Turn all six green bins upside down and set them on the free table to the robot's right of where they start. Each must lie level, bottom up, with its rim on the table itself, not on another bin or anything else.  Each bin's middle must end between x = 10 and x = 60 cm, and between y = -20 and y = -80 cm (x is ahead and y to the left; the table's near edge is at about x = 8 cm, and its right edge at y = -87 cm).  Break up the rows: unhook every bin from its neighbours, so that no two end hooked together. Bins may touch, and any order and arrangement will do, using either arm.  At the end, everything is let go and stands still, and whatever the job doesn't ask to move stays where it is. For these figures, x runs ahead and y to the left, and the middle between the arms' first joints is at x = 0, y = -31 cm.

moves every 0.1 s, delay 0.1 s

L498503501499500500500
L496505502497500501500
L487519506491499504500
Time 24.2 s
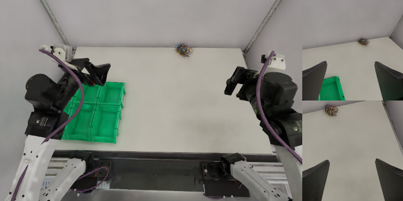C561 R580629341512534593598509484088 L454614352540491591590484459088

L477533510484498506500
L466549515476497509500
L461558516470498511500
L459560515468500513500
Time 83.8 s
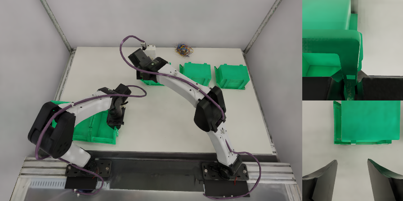C561 R496678387501568573600500498059 L457709325495600502599506491005

R496477478494493527500 L498444496
R493467478493492535500 L502431502
R491464477493492541500 L502432504
R486463478492491543500 L501438502
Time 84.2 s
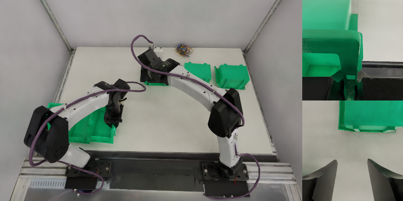C561 R498673378483572567598519504059 L456697324493600499599507492005

R482468475491489544500 L501445503503502498495
R479469474490488544500 L503449504505503497495
R479468473489487544500 L508448511513507492495
R480463472490487545500 L512445517520511488495
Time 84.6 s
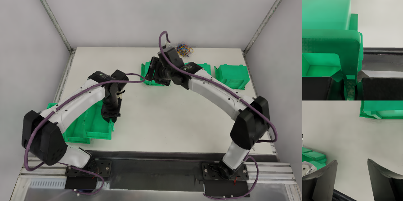C561 R499665370452565559584555507059 L456684324494600499600506493005

R481459472490487546500 L517443524528515483495
R482457470491486546500 L520441530533518480495
R482454471491486546500 L523443534537520478495
R484452470491485546500 L527444540539522477495
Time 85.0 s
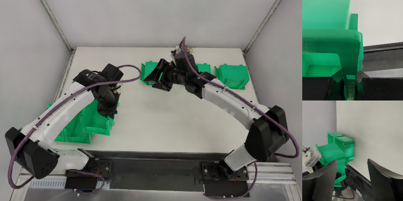C561 R497658360426547548555583505059 L459672326507598518598496483005

R486452472492486544500 L530452544541522476495
R489452473493487542500 L530461545542522476495
R492457479496489534500 L530472544542522476495
R495462485498491527500 L529474546544522475495
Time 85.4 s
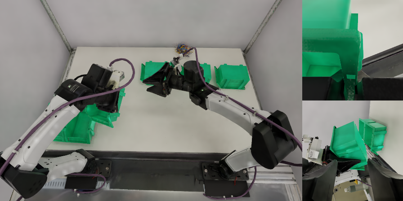C561 R494650352409520537521598499059 L464665332531585542591485463005

R497469491500493518500 L532468550546522474495
R498478495501495512500 L534461552549522473495
R499488497501496507500 L535454552551522472495
R499494499501497504500 L534449550553523472495
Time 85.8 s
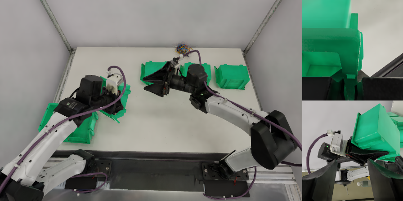C561 R493642349406504533504600498059 L469670339554564554581478445005

R499498499500498502500 L532445546554522473495
L531439543555522473495
L527437537550519477495
R499502501 L521438531546516481495
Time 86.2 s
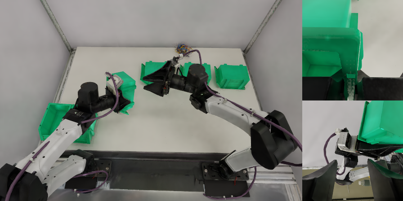C561 R493640349405501531501600499059 L476672348574534558566480428005

R500503502 L514440523538511485495
R500504503 L509441515532507489495
R500505503 L505445511526504492495
R499505503 L502454509521502494495
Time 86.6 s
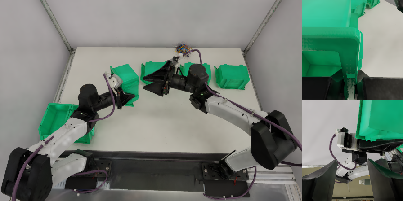C561 R493640348405500530500600500059 L480667352582514556557488419005

R499505502 L501463508517501496495
R500503501 L500467508515501496495
R500501501 L499470508513500497495
L499473507511500498495
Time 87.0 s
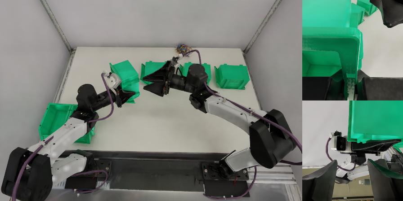C561 R492641349405501531501600499059 L481663353583508555555493417005

L500478506509500498495
L501482505507500499495
L500485504506499499495
L500491503503499500495
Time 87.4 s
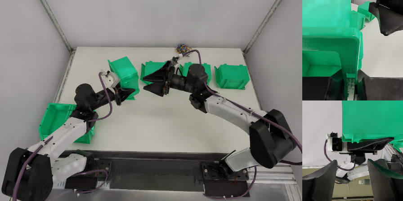C561 R492641349405501531501600499059 L481658354583502555555497417005

L500497501
hold
hold
L499503500
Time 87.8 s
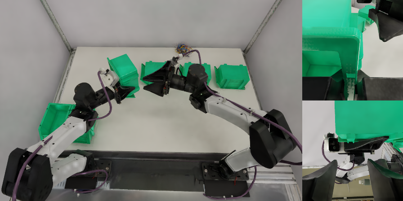C561 R492641349405501531501600499059 L481656355583500555555499417005

L500503500
L500503500
L500503500
hold
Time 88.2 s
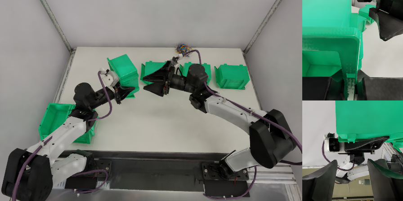C561 R492641349405501531501600499059 L481657355583501555555499417005

hold
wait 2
R494500503500500501500
R488500507499500502500
R478500512499500503500
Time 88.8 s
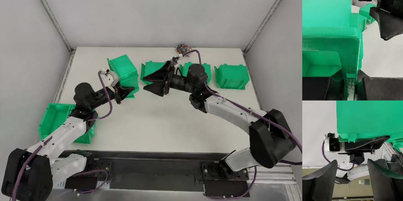C561 R492642349405502531501600498059 L481657355583502556556499417005

R469493515500501505500
R470484512502501506500
R475479506504500506500
R483479504504500506500
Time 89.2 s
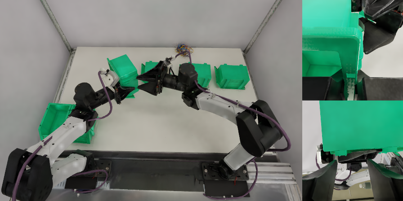C561 R485646354405504531502600494059 L481657355583502556556499417005

R486480504504501505500
R486483503503500504500
R485484501502500504500
R486485501502500504500
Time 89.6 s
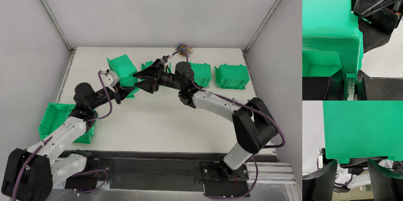C561 R482645355405502532500600496059 L481657355583502556556499417005

R488486500502500503500
R491487500502500503500
R493486501502500503500
R494487501502500503500 L501499498
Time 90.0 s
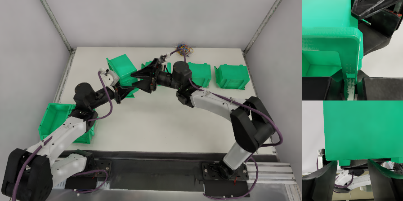C561 R480644355405501531500600496059 L480657355582502557557499418005

R494487501502501503500 L501499498
R494487501502501503460 L501499498
R495488501502501503460 L501500498
R497492501501501502460 L502500498
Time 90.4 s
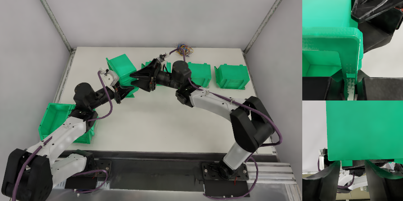C561 R479642355405500531499600497035 L480657355582501557557499418005

R499498502500501501478 L502500498
R500500503500501500484 L502500498
R500500503500501500485 L501500498
R500500502500501500485 L501500498
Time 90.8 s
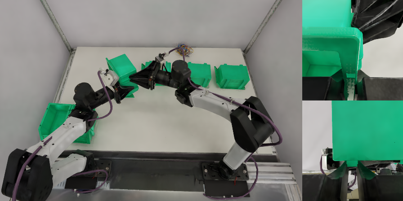C561 R478641355405499530498600497016 L480657355582502558558499418005

R501500502 L502500498
L502500498
L502500498
L502500498
L501500498
L502500498
L501500498
L501500498
hold
L501500498
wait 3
L501500498500501500540
L500500498500501500540
R503500502 L495500496500500500534
R505499497500497500490 L485504501498495500500
R514500502501496500490 L469506492497494500500
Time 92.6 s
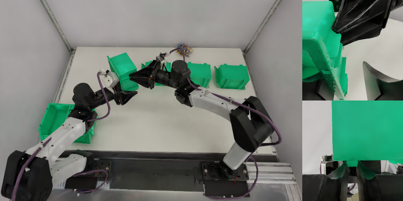C561 R479641357406499534497600497016 L482655352586500552552501414045

R523501507501496500490 L455508482497494500500
R531503508502497497490 L450516478493493501500
R533506504502497495490 L456527478488494502500
R542514493504497486490 L466539485478491504500
